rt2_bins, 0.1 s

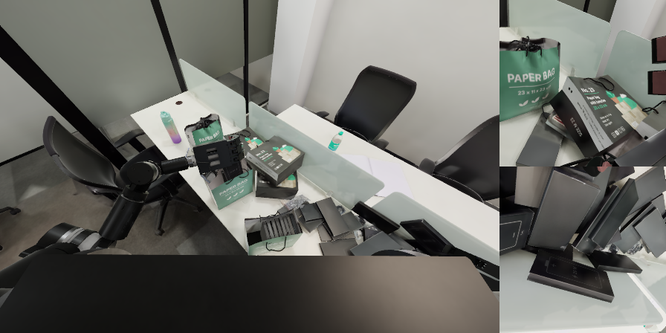R 101 -658 335, -6 64 -76, 99 10 1, 102, tips -35 87 165, 25 195 216, 23 222 191, 22 241 160. L 620 129 326, 2 -48 -88, -85 45 -27, 73, tips -31 -95 160, 2 -183 189, -21 -194 156, -20 -211 127. Base. Camera 113 1 947, 59 0 -81, 1 -100 0

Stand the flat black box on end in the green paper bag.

0 128 128 128 128 128 128 34 128 128 128 128 128 128 128 128 128 128 128 128 130 129 112 128 128 128 105 128 128 128 128 129 127 128 128 128 128 128 128 128 128 128
